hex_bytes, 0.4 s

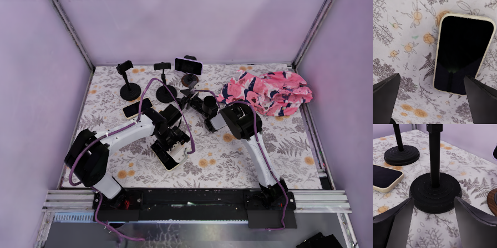R -68 884 678, -78 -13 62, 62 0 78, 57. L -93 881 401, 30 95 -11, -73 16 -66, 86. Camera 955, -3 87 50, 100 3 0

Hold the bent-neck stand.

7D17F58457EE8307F65AC8B786B88073E74E8C2012
